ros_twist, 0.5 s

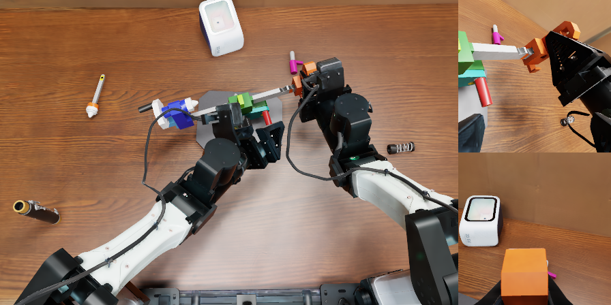R 456 -134 168, 94 23 -26, 25 -97 6, 21. L 331 -32 180, 72 -60 -35, -21 -66 72, 78. Camera 49 44 896, 31 -1 -95, -2 -100 0

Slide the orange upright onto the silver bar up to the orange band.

right_twist: {linear: {x: -0.001, y: 0.000, z: -0.001}, angular: {x: 0.00, y: 0.00, z: 0.00}}
right_gripper: {position: 0.000}
left_twist: {linear: {x: 0.000, y: 0.000, z: 0.000}, angular: {x: 0.00, y: 0.00, z: 0.00}}
left_gripper: {position: 0.078}
